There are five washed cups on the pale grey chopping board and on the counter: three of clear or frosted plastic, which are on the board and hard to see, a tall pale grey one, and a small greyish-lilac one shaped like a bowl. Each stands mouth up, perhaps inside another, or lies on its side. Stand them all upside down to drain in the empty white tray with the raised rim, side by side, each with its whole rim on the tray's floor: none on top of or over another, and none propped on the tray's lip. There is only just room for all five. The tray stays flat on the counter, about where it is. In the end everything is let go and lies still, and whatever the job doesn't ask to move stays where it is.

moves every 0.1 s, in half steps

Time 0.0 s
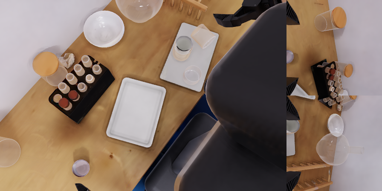C575 R555675365427560534542499591095e648636277 L449677235454559566581498558095e553636159

L501520507493510498483
L502538517486520496483
L505570530478534493485
L506594540471544491492e346490441
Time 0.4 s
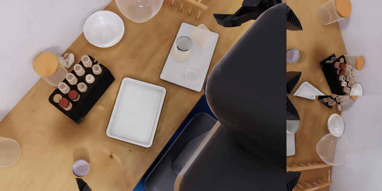C575 R555675365427560534542499591095e648636277 L450687239467568565590502543078e538636153

L506612543467550489500e316490455
L507618544465552488500
L506612537469544490500
L504602531475538493500
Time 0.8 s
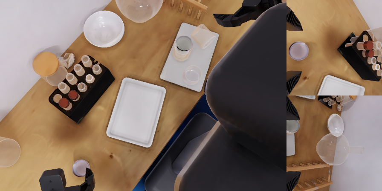C575 R555675365427560534542499591095e648636277 L451709247493583555599501511077e504634149

L503578519483524496500
L499554511490512498500
L502526506
L499508501
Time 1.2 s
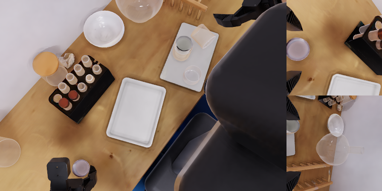C575 R555675365427560534542499591095e648636277 L452719249499587550600500502077e494635152

hold
hold
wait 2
L497524503
L497546505
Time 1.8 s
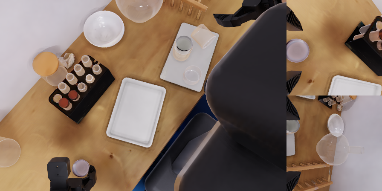C575 R555675365427560534542499591095e649635277 L451722249498587550600501502077e493636153

Re522476515 L500558503
Re530468522 L501558501
R506504500 L501546499
L503534500
